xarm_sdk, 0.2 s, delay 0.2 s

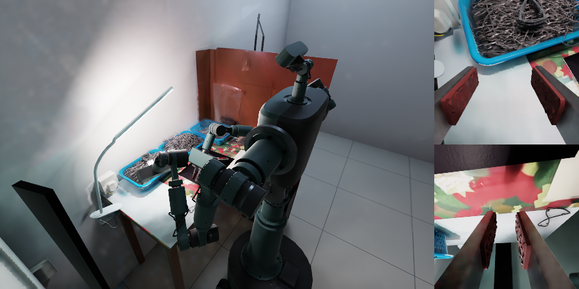R 392 113 60, 1 59 -81, -100 6 4, 16. L 499 283 147, 61 -19 -77, -29 -96 0, 46. Camera -176 701 826, 48 -67 -56, -81 -59 0
right.set_servo_cartesian([391.9, 112.9, 59.7, 177.4, 36.2, -95.2])
right.set_gripper_position(156)
left.set_servo_cartesian([499.5, 282.7, 146.6, 179.8, -40.1, -17.0])
left.set_gripper_position(455)

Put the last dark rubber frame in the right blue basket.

right.set_servo_cartesian([324.3, 190.4, 40.1, 179.3, 32.8, -80.4])
right.set_gripper_position(152)
left.set_servo_cartesian([499.6, 282.5, 146.8, 179.8, -40.1, -17.0])
left.set_gripper_position(447)
